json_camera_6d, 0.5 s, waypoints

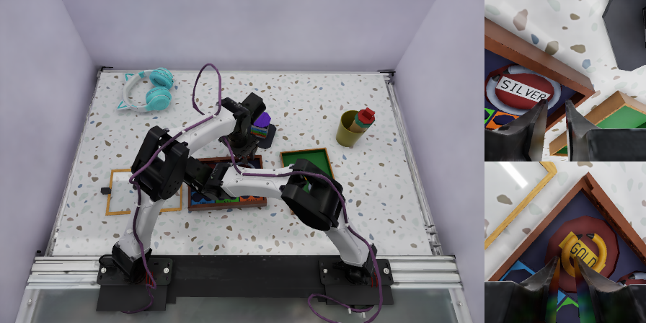R -125 56 1031, -33 -15 93, 63 -77 10, 19. L 16 -10 1046, 4 34 94, 73 -65 21, 19. Camera 964, 1 -48 -88
{"right": {"position": [-0.125, 0.056, 1.031], "rotation": [-0.699, -0.625, -0.347, 0.634, -0.766, 0.104], "gripper": 0.019}, "left": {"position": [0.016, -0.010, 1.046], "rotation": [-0.686, -0.674, 0.275, 0.727, -0.654, 0.209], "gripper": 0.019}}

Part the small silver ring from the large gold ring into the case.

{"right": {"position": [-0.124, 0.054, 1.026], "rotation": [-0.697, -0.626, -0.349, 0.635, -0.766, 0.105], "gripper": 0.018}, "left": {"position": [-0.044, -0.048, 1.023], "rotation": [-0.629, -0.736, 0.249, 0.777, -0.609, 0.162], "gripper": 0.018}}
